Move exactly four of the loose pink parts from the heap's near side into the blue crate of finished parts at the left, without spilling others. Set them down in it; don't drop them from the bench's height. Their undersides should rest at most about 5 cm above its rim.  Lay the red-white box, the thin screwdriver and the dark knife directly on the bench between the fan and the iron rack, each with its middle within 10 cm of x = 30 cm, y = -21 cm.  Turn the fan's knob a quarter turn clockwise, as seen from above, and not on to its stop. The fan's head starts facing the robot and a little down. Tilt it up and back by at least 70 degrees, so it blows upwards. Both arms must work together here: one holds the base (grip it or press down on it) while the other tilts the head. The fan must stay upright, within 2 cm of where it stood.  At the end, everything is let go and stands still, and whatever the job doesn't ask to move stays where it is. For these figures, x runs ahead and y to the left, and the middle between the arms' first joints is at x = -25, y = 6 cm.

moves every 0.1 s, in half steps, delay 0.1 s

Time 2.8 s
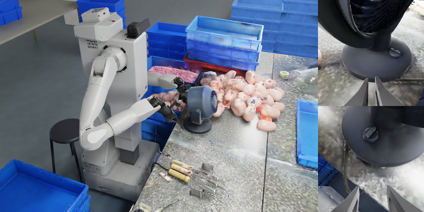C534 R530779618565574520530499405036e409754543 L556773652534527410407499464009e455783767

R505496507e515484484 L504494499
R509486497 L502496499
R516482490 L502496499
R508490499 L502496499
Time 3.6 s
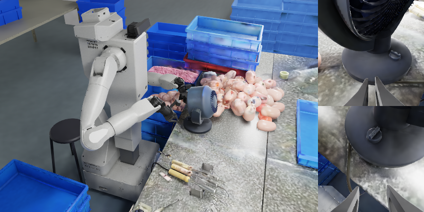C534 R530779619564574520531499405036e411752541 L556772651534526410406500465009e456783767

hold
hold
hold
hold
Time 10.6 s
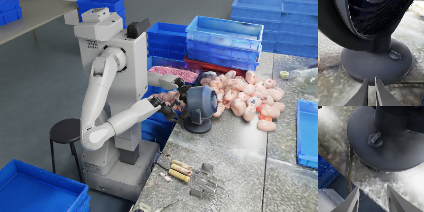C534 R532778620568570523532500405036e411752541 L557774649533527409406499466009e457784766

R532504506507498478500e507482485 L533518450
R535496502505496477500 L523522464
R540492498504498475500 L517526477
R533500509508496480500 L507530491
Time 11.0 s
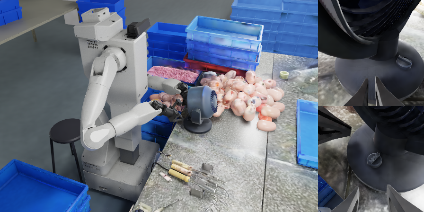C534 R538777622577558527533500406036e412750539 L561778641532526409406500466009e462786759

R532502512510496480500 L503528497
R532500512510498480500 L500524500
R525502510507498483500 L498524501
R519504510506498487500 L496526501
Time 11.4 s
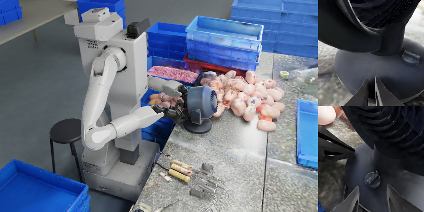C534 R546776623585542532535500406036e413752541 L563782640533525409406501466009e462786759

R511504507502498495500 L494524502
R510504503502500495500 L496526501
R511500507504498492500 L496528501
R513502506503498490500 L496532501
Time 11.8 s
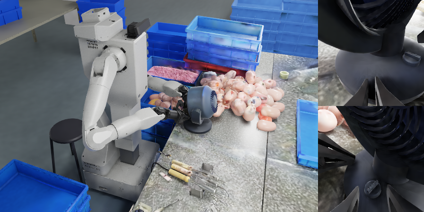C534 R549776624587537533536500407036e414754542 L563782640533523409406501466009e462786759

R513504508503498490500 L495536504506498504500
R511504507504498492500 L495538504506498504500
R504504505 L495536504506498504500
R499504503 L495536504506498506500
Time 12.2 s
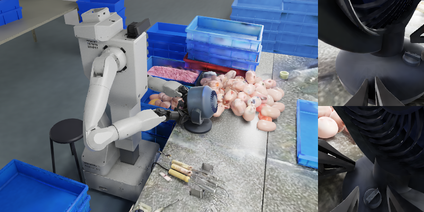C534 R552776625589530535537500407036e414755543 L563782640533521408406502467009e462786758

L493536505506498506500
L493536505506498506500
L493536505506498506500
L493536505506498506500
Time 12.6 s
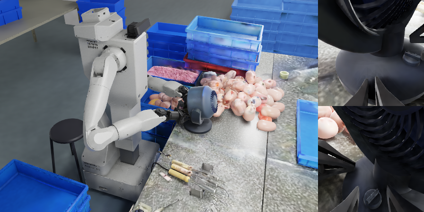C534 R552776625589530535537500407036e415755543 L563782640533521408406502467009e462786758

L493536505506498506500
L493536505506498506500
L493536505506498506500
L493536505506498506500
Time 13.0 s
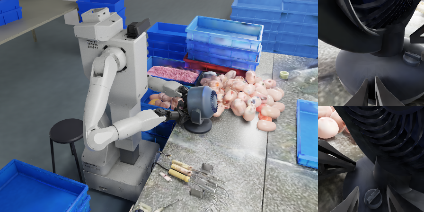C534 R552776625589530535537500407036e414755543 L563782640533521408406502467009e462786758

L493536505506498506500
L493536505506498506500
L493536505506498506500
L493536505506498506500
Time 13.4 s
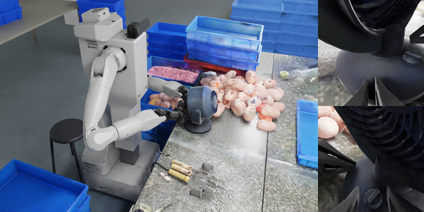C534 R552776625589530535537500407036e414755543 L563782640533521408406502467009e462786758

L493536505506498506500
L493536505506498506500
L493536505506498506500
L493536505506498506500
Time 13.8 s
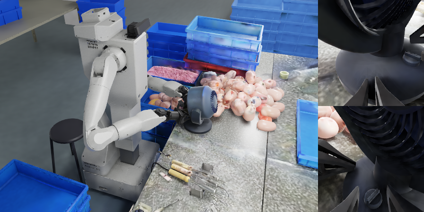C534 R552776625589530535537500407036e414755543 L563782640533521408406502467009e462786758

L493536505506498506500
L493536505506498506500
L493536505506498506500
L493536505506498506500
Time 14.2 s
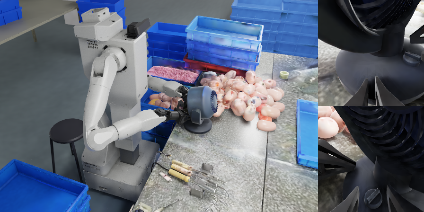C534 R551776625589530535537500407036e414755543 L563782640533521408406502467009e462786758

L493536505506498506500
L493536505506498506500
L493536505506498506500
L493536505506498506500
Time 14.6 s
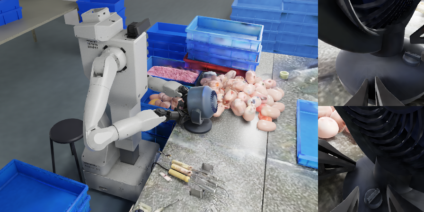C534 R551776625589530535537500407036e414755543 L563782640533521408406502467009e462786758

L493536505506498506500
L493536505506498506500
L493536505506498506500
L493536505506498506500
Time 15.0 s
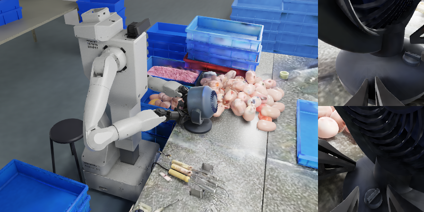C534 R551776625589530535537500407036e414755543 L563782640533521408406502467009e462786758

L493536505506498506500
L493536505506498506500
L493536505506498506500
L493536505508498506500
L493536505506498506500
L493536505506498506500
L493536505506498506500
L493536505506498506500
L493536505507498508500
L493536505508498506500
L493536505508498506500
L493536505508498506500
L493536505506498506500
L493536505506498506500
L493536505506498506500
L493536505508498506500
L493536505508498506500
L493536505506498506500
L492536503506498506500
L492536503506498506500
L493536505508498506500
L493536505508498506500
L493536505506498506500
L493536505506498506500
L493536505508498506500
L493536505508498506500
L493536505506498506500
L493536505506498506500
L493536505506498506500
L493536505508498506500
L493536505508498506500
L493536505506498506500
L493536505506498506500
L493536505508498506500
L493536505508498506500
L493536505506498506500
L493536505506498506500
L493536505506498506500
L493536505508498506500
L493536505508498506500
L493536505506498506500
L493536505506498506500
L493536505506498506500
L493536505508498506500
L493536505508498506500
L493536505506498506500
L493536505506498506500
L493536505508498506500
L493536505508498506500
L493536505506498506500
L493536505506498506500
L493536505508498506500
L493536505508498506500
L493536505506498506500
L493536505506498506500
L493536505509498507500
L493536505508498506500
L493536505506498506500
L492536503506498506500
L492536503506498506500
L493536505508498506500
L493536505508498506500
R505512502 L493536505506498506500
R510526505 L493536505506498506500
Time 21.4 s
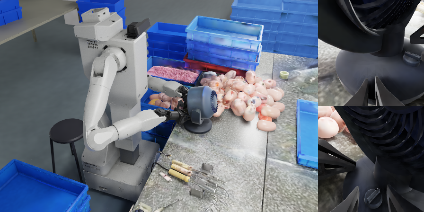C534 R551776625589530535537500407036e414755543 L563782640533521408406502467009e462786758

R508528504 L493536505508498506500
R503520503 L493536505508498506500
R502508499 L493536505506498506500
L493536505506498506500
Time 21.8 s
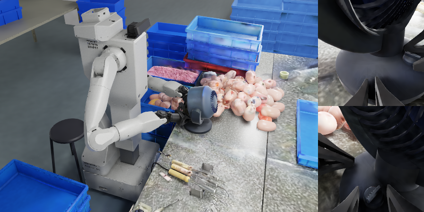C534 R553780626589530535537500407036e415757545 L563782640533521408406502467009e462786758

R497502499500500500484 L493536505508498506500
R498502501500500500484 L493536505508498506500
R498502501500500500492 L493536505506498506500
R498502501500500500495 L493536505506498506500
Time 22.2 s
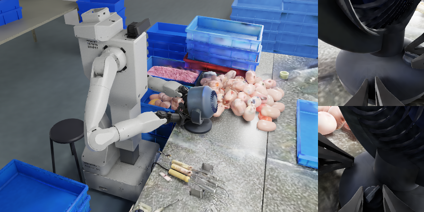C534 R553781626589529535537500407025e415757545 L563782640533521408406502467009e462786758

R498502501500500500495 L493536505508498506500
R498502501500500500495 L493536505506498506500
R500502500500514500505 L493536505506498506500
R499500498500530500500 L493536505508498506500
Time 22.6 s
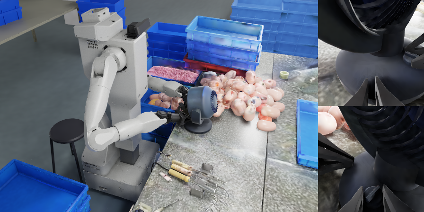C534 R553781626589529534536500407025e415758546 L563782640533521408406502467009e462786758

R499502498501538502500 L493536505508498506500
R499500503501536502500 L493536505508498506500
R498502505501534502500e492556567 L493536505506498506500
R499504503501536502500e492560577 L493536505506498506500
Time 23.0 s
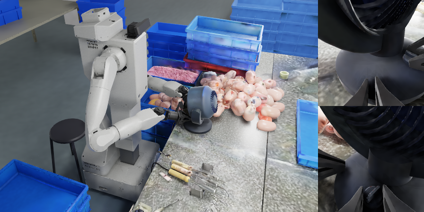C534 R553781625595529512513499401025e414766554 L563782640533521408406502467009e462786758

R497506503501536502500 L493536505508498506500
R499502503501536502500 L493536505508498506500
R499500503503536501500e487562611 L493536505506498506500
R499500503503536501500e480566633 L493536505506498506500
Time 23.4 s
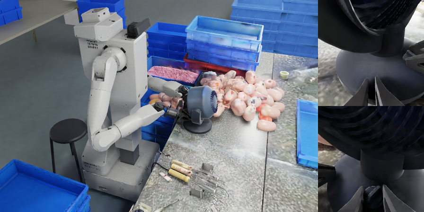C534 R553781625595529488488499401025e413776569 L563782640533521408406502467009e462786758

R496504506503540501500e479564648 L493536505508498506500
R496504506503544501500e488556655 L493536505508498506500
R497502503503530501500e494536608 L493536505506498506500
R498502505503516501500e496520565 L493536505506498506500
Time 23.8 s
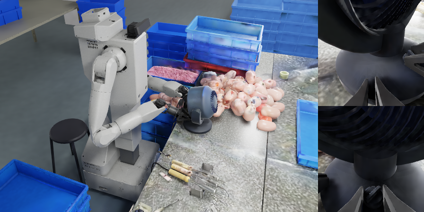C534 R553780625590528468467499406025e411785589 L563782640533521408406502467009e462786758

R500502506503506501514 L493536505508498506500
R499504503501500502511 L493536505508498506500
R499502503501500502507 L493536505506498506500
L493536505506498506500
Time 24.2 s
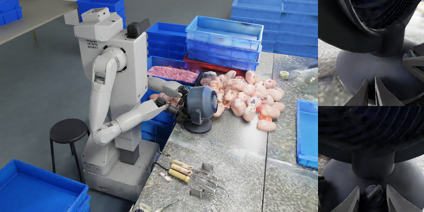C534 R553781625589528463462499408035e410787596 L563782640533521408406502467009e462786758

L493536505508498506500
L493536505508498506500
R498486501500496500500 L493536505506498506500
R498468501500494500500 L493536505506498506500
